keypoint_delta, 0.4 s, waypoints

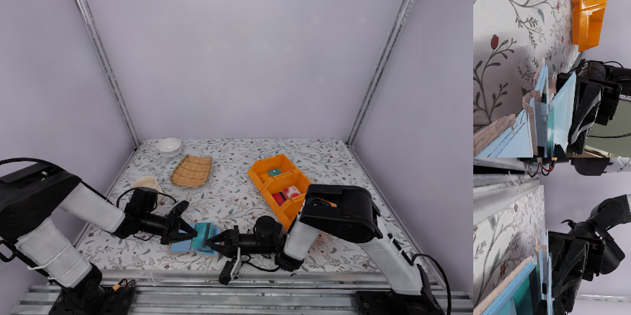R -88 603 316, -99 8 6, -8 -100 1, 3. L -147 605 348, 94 35 -8, 35 -94 -2, 6. Camera 666, -1 64 77, 100 1 0

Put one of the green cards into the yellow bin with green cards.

R501501502498493499499502499 L496500499505492503494517502
